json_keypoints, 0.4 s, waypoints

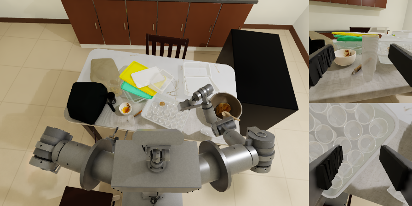R 441 -239 134, 18 5 -98, 26 -97 0, 47. L 268 233 129, 95 -30 6, -31 -95 1, 72. Camera -197 24 1382, 48 -1 -87, 1 -100 2
{"right": {"points": [419.2, -244.7, 252.3, 432.3, -206.2, 134.5, 449.5, -271.0, 134.3]}, "left": {"points": [154.3, 269.6, 121.4, 254.3, 189.1, 129.5, 282.5, 277.0, 128.4]}}

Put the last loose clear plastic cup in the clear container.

{"right": {"points": [418.5, -316.2, 258.6, 433.9, -277.5, 141.2, 451.2, -342.1, 141.2]}, "left": {"points": [154.5, 269.7, 121.4, 254.6, 189.8, 129.6, 282.5, 276.5, 128.5]}}
